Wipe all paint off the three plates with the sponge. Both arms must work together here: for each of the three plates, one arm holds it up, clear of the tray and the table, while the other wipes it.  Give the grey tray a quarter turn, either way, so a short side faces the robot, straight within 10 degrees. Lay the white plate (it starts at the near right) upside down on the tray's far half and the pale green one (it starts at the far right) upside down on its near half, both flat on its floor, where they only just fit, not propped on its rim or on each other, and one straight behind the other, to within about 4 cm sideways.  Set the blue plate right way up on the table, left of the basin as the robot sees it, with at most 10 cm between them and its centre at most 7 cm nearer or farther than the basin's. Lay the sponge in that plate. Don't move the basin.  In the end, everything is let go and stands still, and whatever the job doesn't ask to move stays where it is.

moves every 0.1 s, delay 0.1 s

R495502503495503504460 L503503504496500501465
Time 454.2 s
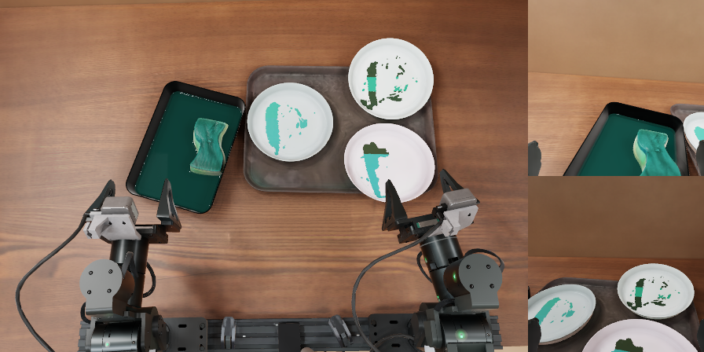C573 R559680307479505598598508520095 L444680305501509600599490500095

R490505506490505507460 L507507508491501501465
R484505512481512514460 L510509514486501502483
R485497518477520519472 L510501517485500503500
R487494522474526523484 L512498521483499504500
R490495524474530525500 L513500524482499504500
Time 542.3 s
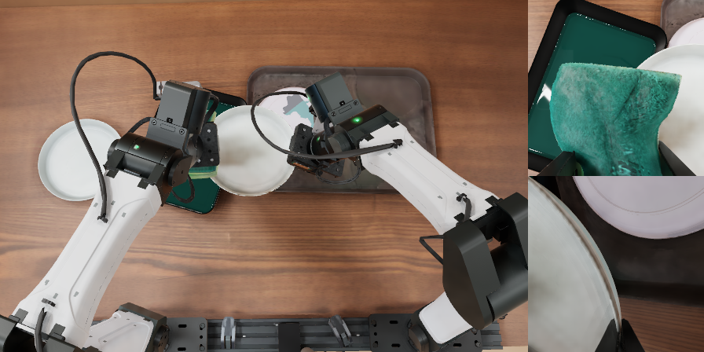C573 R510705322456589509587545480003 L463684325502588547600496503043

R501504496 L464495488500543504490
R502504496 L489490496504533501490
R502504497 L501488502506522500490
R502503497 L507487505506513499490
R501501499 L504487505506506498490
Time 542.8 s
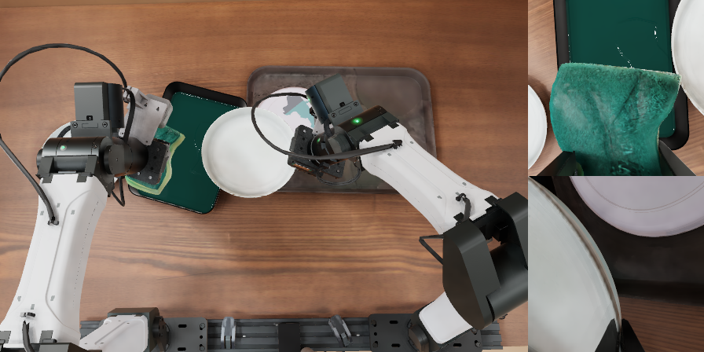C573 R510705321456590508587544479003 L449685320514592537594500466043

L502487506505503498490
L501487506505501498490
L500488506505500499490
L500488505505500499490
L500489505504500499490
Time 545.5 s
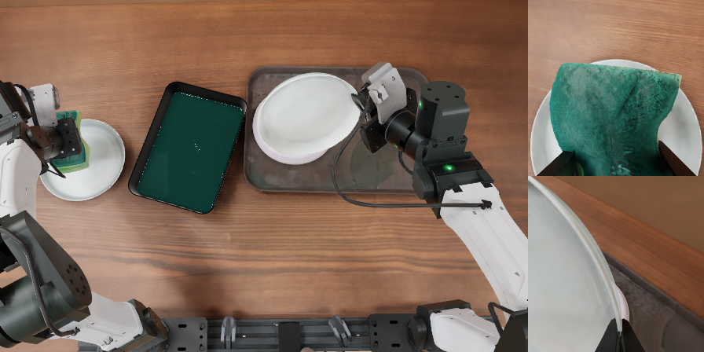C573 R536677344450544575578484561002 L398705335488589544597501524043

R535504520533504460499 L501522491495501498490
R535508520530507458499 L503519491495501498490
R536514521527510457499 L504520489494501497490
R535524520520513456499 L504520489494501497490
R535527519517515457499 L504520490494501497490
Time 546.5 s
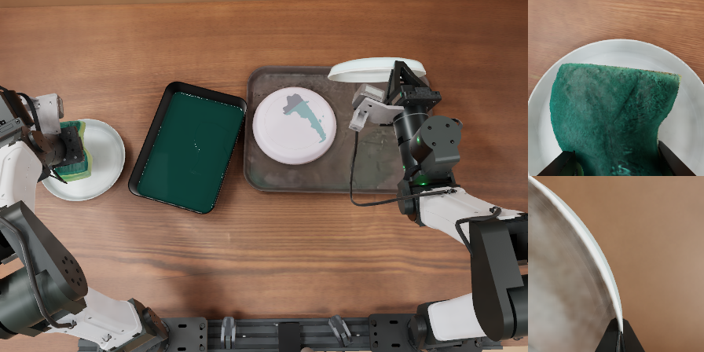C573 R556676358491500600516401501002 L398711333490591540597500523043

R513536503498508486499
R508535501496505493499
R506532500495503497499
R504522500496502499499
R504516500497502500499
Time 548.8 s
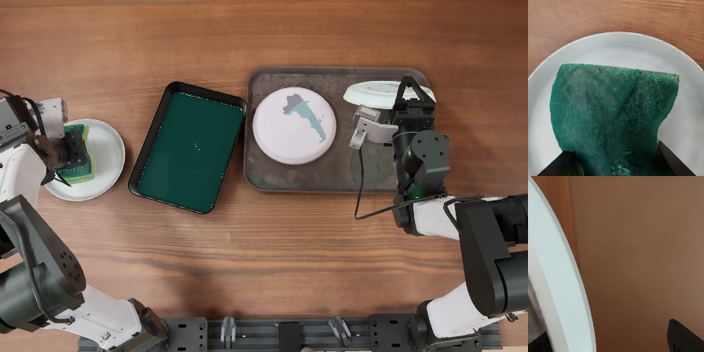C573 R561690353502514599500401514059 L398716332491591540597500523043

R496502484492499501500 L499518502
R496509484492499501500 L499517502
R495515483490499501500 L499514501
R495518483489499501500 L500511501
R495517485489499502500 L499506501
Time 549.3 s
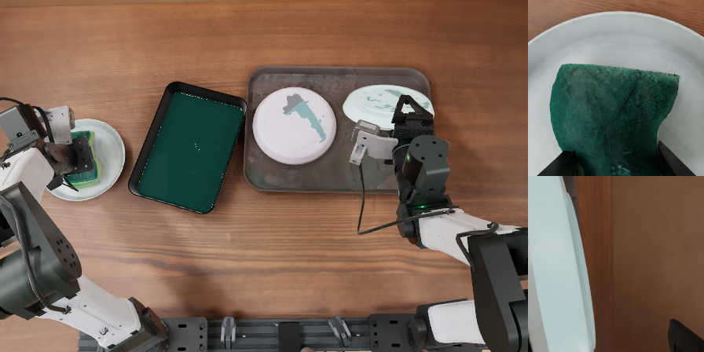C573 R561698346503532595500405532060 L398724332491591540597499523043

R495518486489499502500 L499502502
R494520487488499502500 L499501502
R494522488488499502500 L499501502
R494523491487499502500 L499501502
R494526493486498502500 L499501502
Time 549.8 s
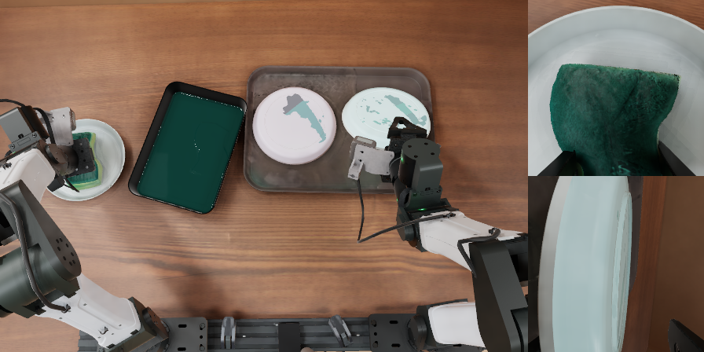C573 R561710340504551586501414551060 L398724332491591540597499523043

R493529497485498502500
R492526502486498502500
R492512497492498503500
R492500490498497503500
R491493484501497503500
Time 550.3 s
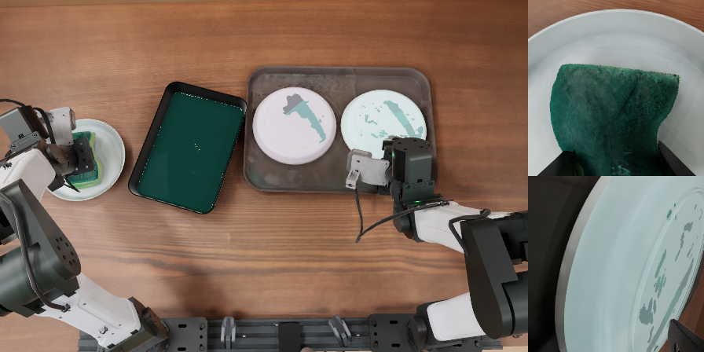C573 R562723335506568573501427568060 L398724332491591540597500523043

R491492476501497502500
R493485473502497502500
R497480470502498502500
R499479470498496504500
R499481472495494507500
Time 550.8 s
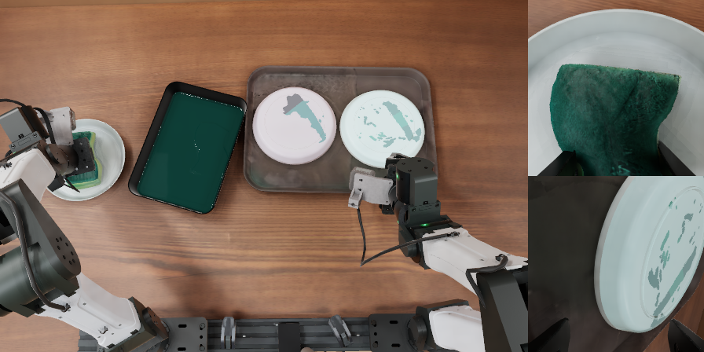C573 R562720323504569572501428569060 L398725332491591540597500523043

R497487475489490513500
R496492477484486517500
R490491481481481521500
R485483488483478525500
R481488501492481520500
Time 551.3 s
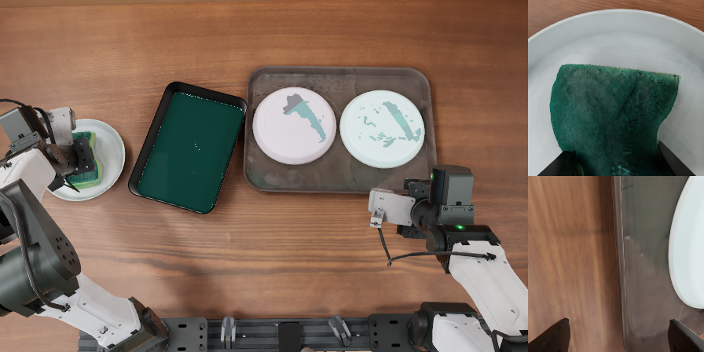C573 R567720308489587547508453588060 L398725332491591540597500523043

R479495511501485513500
R480501513504489508500
R484505512503493505500
R485508509502494504500
R485510507501495504500
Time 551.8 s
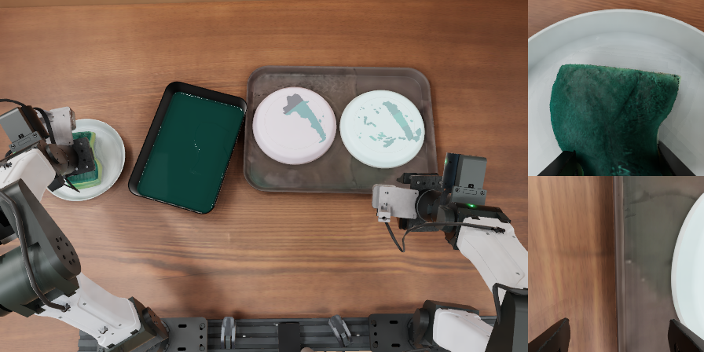C573 R564722311475587543504457590060 L398725333491591540597500523043

R486509502499496504500
R487508498498497504500
R489504497498497503500
R490501496499497503500
R492500496499497503500
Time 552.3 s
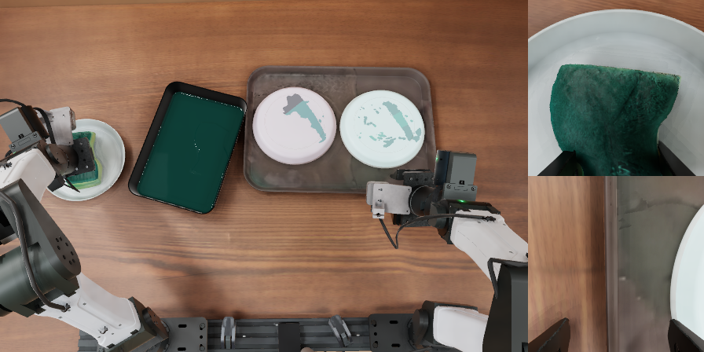C573 R562725314474586543503456590060 L398725333491591540597500523043

R492500496499497503500
R492499497499497503500
R492499497499497503500
R493499497499497503500
R495499498
R496499499
R498499500
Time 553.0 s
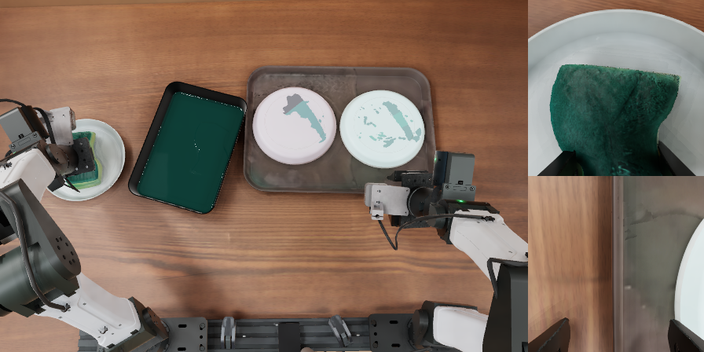C573 R560725313471586541502457590060 L398725333491591540597500523043

hold
hold
hold
hold
R499503503501500499460 L500500500499499500538
R498507505501501499460 L500500500500499500538
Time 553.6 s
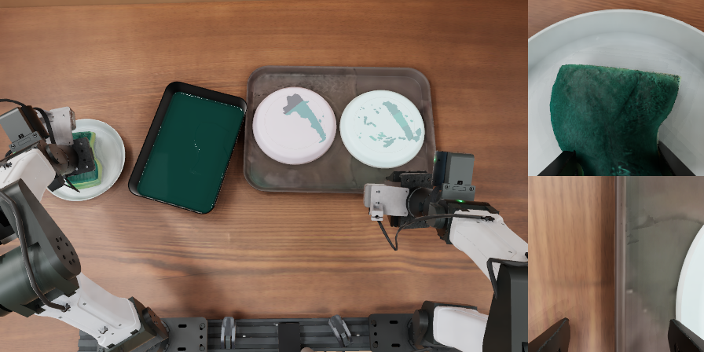C573 R560725313470586541502457590049 L398725333491591540597500523046

R498508505500501499462 L500500500500499500529
R500508501499502499479
R501505501500502499495 L500491500
R502505500 L500484499
R502502497 L500469497
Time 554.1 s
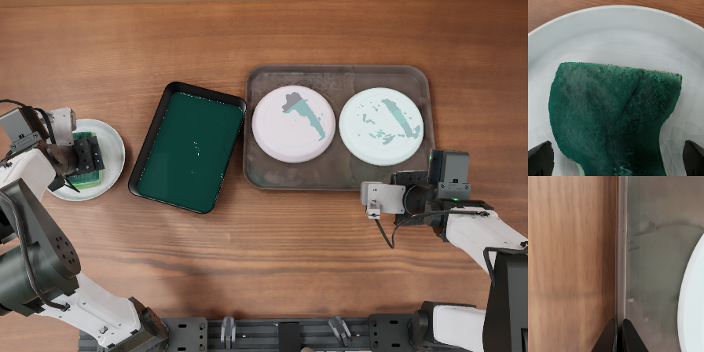C573 R558727315469585542501456590005 L398725332492592539597499523079

R503498496 L498452500503500502500
R505497494499507499496 L499439501506500504500
R507495494499511499496 L501436499508500505500
R507497493499512499496 L502451498507499505500
R509498494499515499496 L506457494506499504500
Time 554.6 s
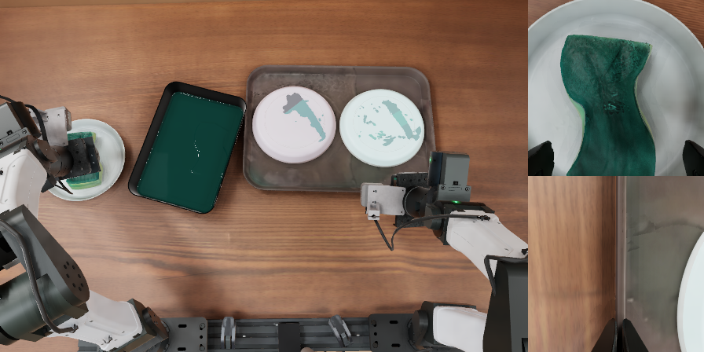C573 R558726313470585542502456590005 L401713327493593536597498523079

R511499494499519499496 L512460486504499503500
R512500495499520499496 L513462484503499503500
R513500495499523499496 L515463482503499503500
R513501495499525499496 L518466479
R513501496499525499496 L518470480
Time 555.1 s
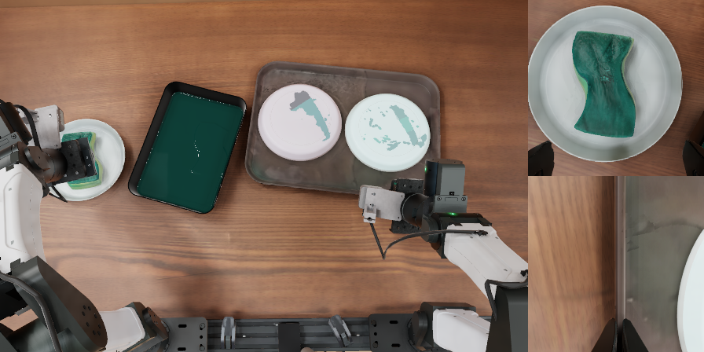C573 R558725311474585546512456589005 L405700320492592539597499524079

R512501496499528499496 L517468481502500502500
R510501495499530499496 L518469479
R505501495499533499496 L515473483502500502500
R501501496499536499496 L510475490504499503500
R496501498500539499496 L505483496503499503500
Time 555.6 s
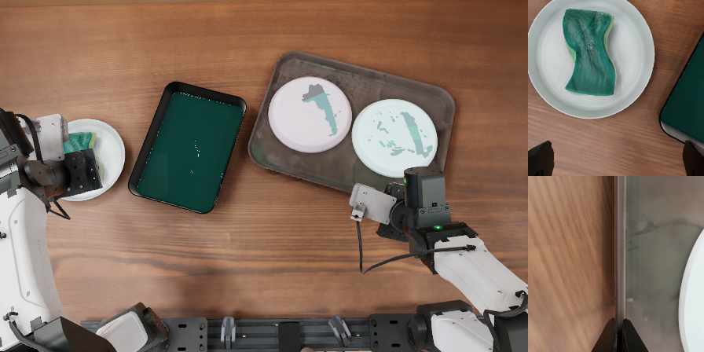C573 R554725308483586549528457586005 L412690312493592539597498523079

R493501500500542499496 L503489498502499503500
R491500504501544499496 L501491499
R490498509502545499496 L501491499
R490497512504545499496 L501491499
R490496515506545499495 L502491499
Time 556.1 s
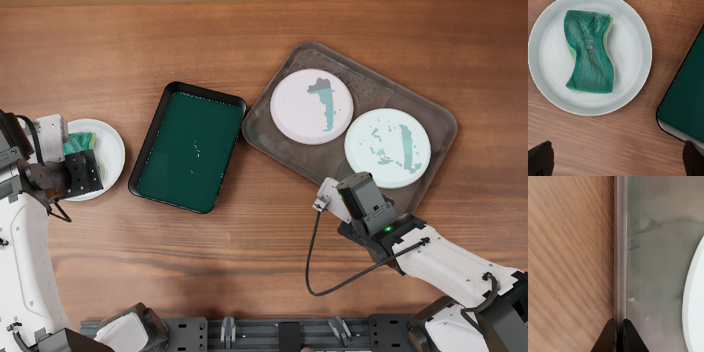C573 R541726307499588547551460576006 L413689311492592539597498523079

R489494519507544499495 L501492500
R487493522509542500495 L500495500
R485493524510540501495 L499497501
R483493525510538502496 L500498501
R482493526510536502496 L500498501
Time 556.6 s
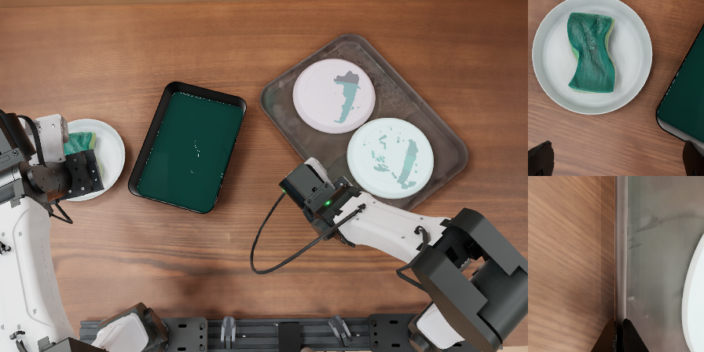C573 R533727310523588541574457551005 L413687311490591540597500524079

R480493527510533503496 L500498501
R481494527511531503496 L500498501
R483494527511528503496 L500498501
R487495523511523503496 L500498501
R489495521511520504496
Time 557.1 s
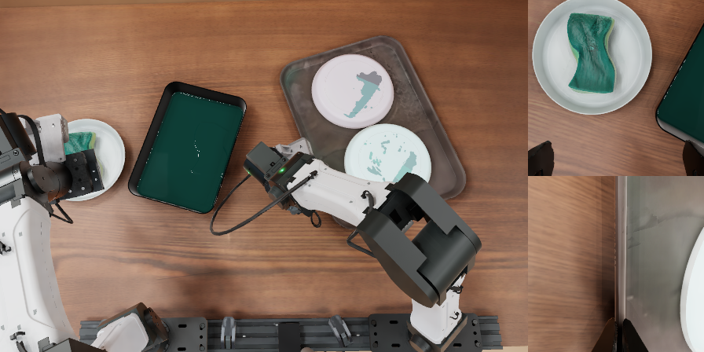C573 R525727317538587532584454527005 L413687311490591540597500524079

R489496520510518504496
R489496520510517504496
R490496519510516504496
R491497518510515504496
R491497519509515504496
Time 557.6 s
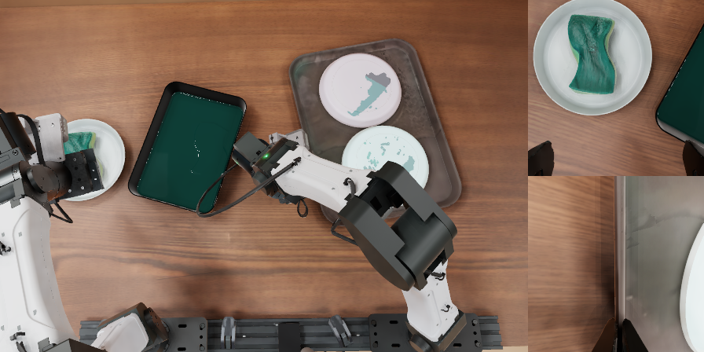C573 R523727320542586528586452516005 L413687311490591540597500524079

R491498519509515504496
R491498518509514504496
R493498515509512504496
R494498513509510504496
R495498512508509504496
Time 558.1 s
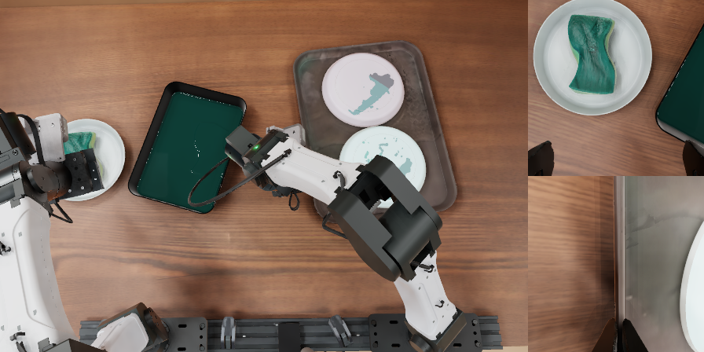C573 R521727322545585526587452509005 L413687311490591540597500524079

R496498512508509504496
R496498512508509504496
R495498512508509504496
R496498511508508504496
R497498509507507504496
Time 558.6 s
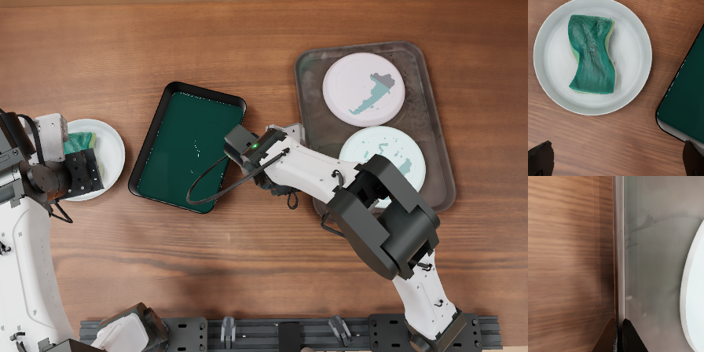C573 R520727323545585527587451507005 L413687311490591540597500524079

R497498508506506504496
R497499506505505503496
R498499504504504503496
R498499502502503502496
R498499501
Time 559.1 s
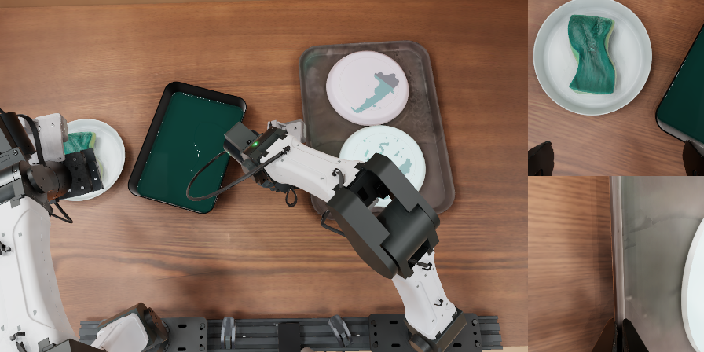C573 R520726325545585529588453501005 L413687311490591540597500524079

hold
hold
hold
hold
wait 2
R500500499499499500540
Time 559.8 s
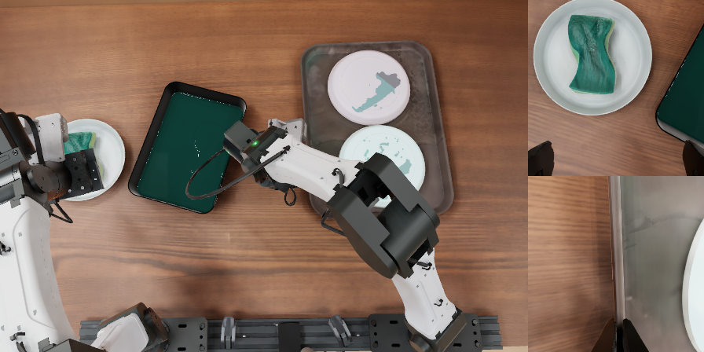C573 R519726325544585529589454498005 L413687311490591540597500524079

R500500499500499500540
R505500496498496497528
R508501495496494494505
R509501495496494494500
R508500496497494494500
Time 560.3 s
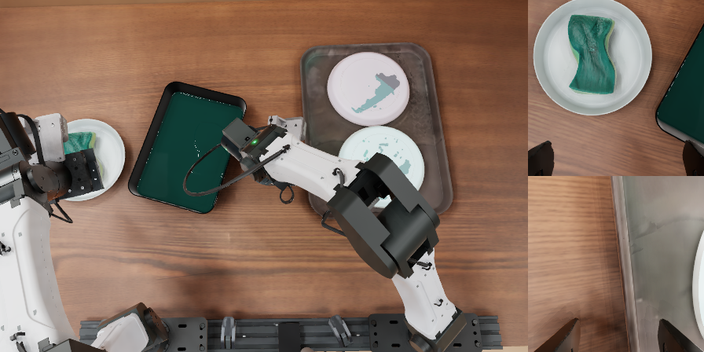C573 R517726326541586530591460493048 L413687311490591540597500524079

R507501496497494495500
R506500497498496496500
R505500498499497497500
R504500498
R501491496
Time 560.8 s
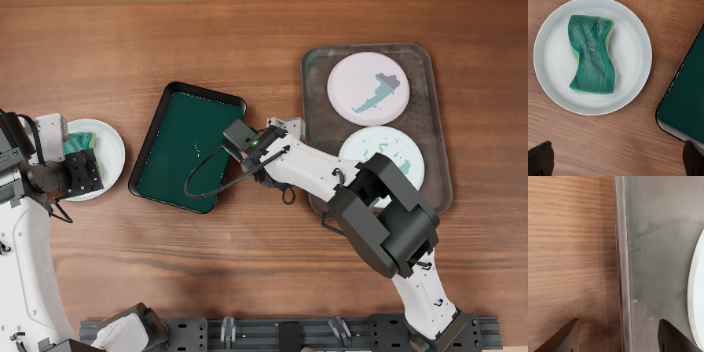C573 R518726326542585530590456498048 L413687311490591540597500524079

R498483495
R499464494
R498445497503501504500
R508432501506496507500
R519430504507491508500
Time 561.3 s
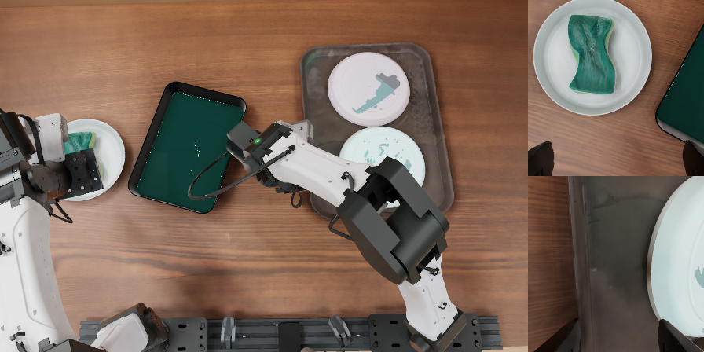C573 R523718321548584525587450502048 L413687311490591540597500524079

R541437503505481505500
R558448504502475502500
R561457504500471499500
R554462503498470497500
R536473502497474497500
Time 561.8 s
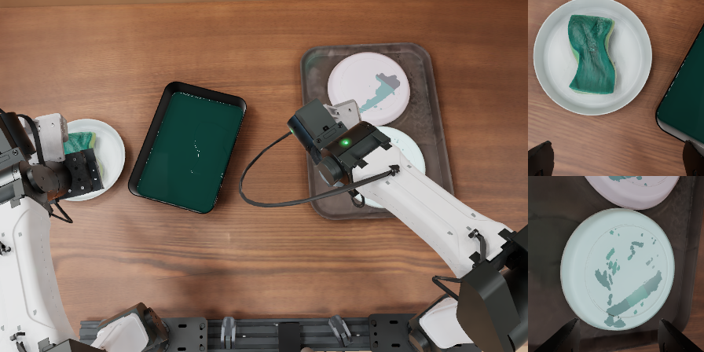C573 R543694322535585540588456516048 L413687311490591540597500524079

R521483501496478498500
R506493501497485500500
R499497501498490502500
R495498502500495503500
R495497503501498504500
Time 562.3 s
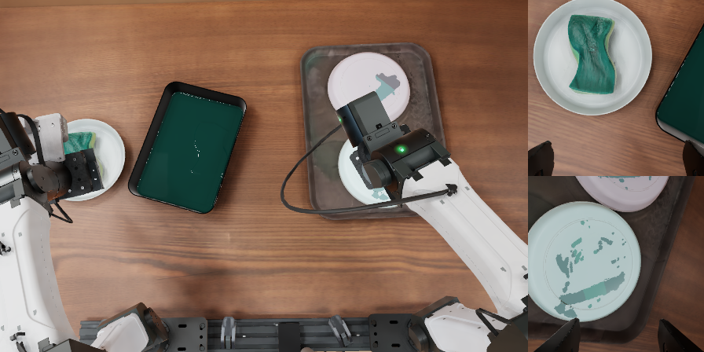C573 R552689322530585543581453536048 L413687311490591540597500524079

R496496503502499504500
R496495503502500504500
R497496502501500503500
R498497502
R498497502
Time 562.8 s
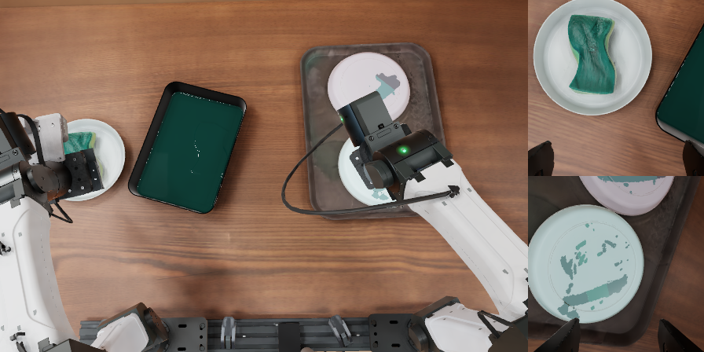C573 R552689322527586544581455537048 L413687311490591540597500524079

R499497502
R499497502
R499497502
R499497502
R499497502
R499497502
R499497502
hold
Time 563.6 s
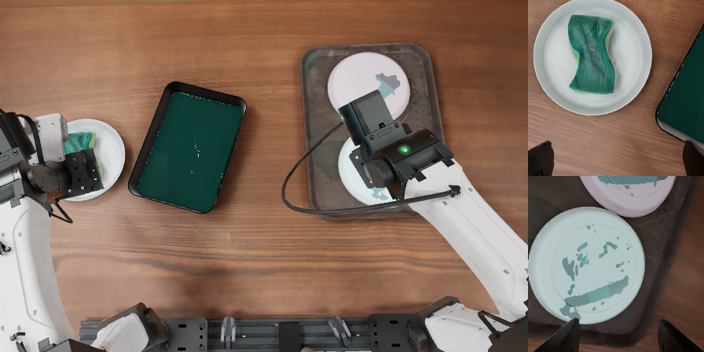C573 R551689322527586544582456537048 L413687311490591540597500524079

hold
hold
hold
hold
hold
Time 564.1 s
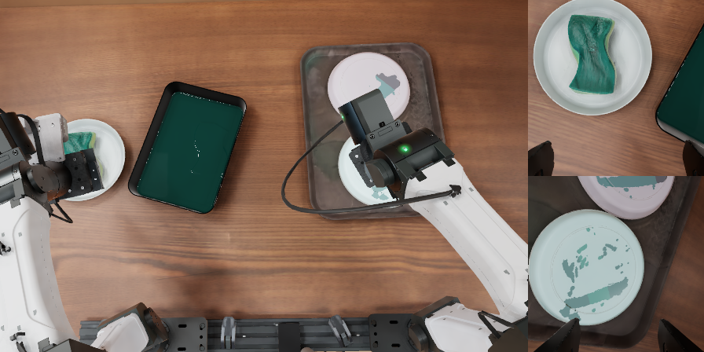C573 R551688322526586544582456537048 L413687311490591540597500524079

hold
hold
hold
hold
hold
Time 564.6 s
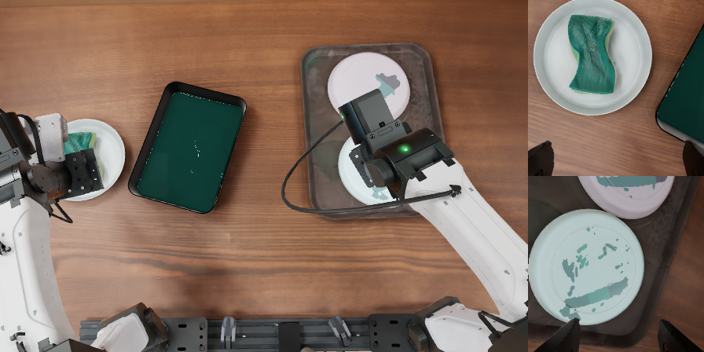C573 R551688322526586544582456537048 L413687311490591540597500524079

hold
hold
hold
hold
hold
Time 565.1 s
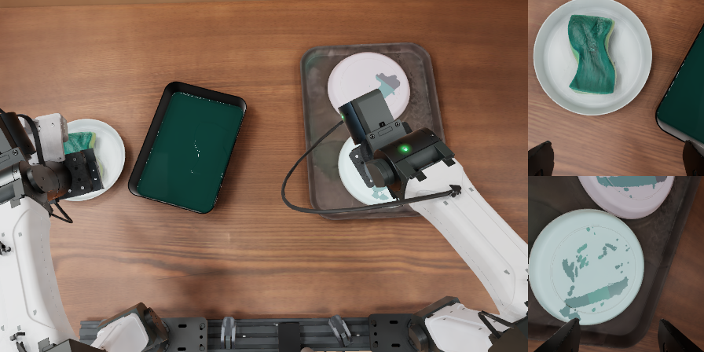C573 R551688322526586544582456537048 L413687311490591540597500524079

done
